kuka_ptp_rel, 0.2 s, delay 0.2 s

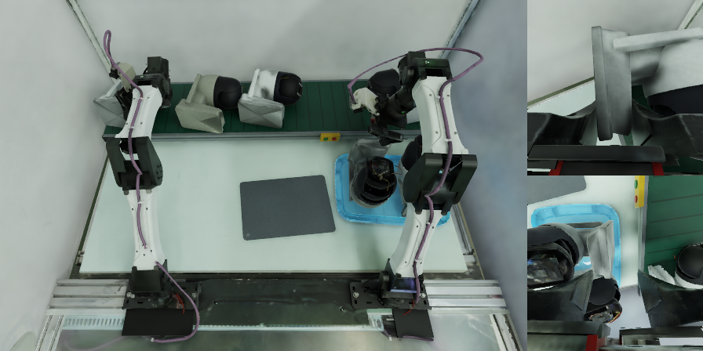R joints -4 119 125 -88 -20 -88, 416 -308 196, 16 33 -93, 99 -10 13, 76. L joints 2 141 135 -55 -58 -46, 538 457 146, 22 86 -47, 93 -33 -16, 42. Camera -175 8 951, 51 2 -86, 1 -100 -2

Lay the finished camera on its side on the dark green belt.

R: GRIP(76.1)
L: PTP_REL {A1 -0.02, A2 0.03, A3 -0.20, A4 0.55, A5 -0.23, A6 0.19}
L: GRIP(0.0)
